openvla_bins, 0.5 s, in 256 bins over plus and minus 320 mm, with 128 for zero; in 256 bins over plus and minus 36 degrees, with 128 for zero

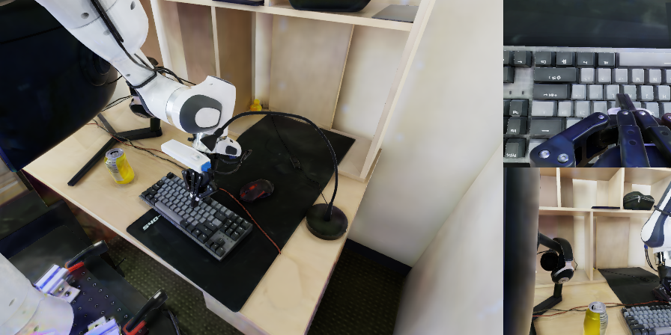R -162 101 769, -27 90 34, -78 -41 48, 0. Camera 635, 0 -76 -65

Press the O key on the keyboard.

128 131 131 128 128 128 0
